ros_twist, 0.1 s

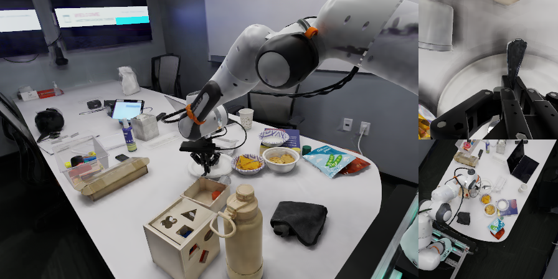R 732 6 34, 1 -5 -100, 86 50 -1, 11. Camera 30 534 592, 71 -56 -43, -65 -75 -9

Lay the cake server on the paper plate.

twist: {linear: {x: 0.004, y: -0.001, z: 0.000}, angular: {x: 0.00, y: 0.00, z: 0.00}}
gripper: {position: 0.000}
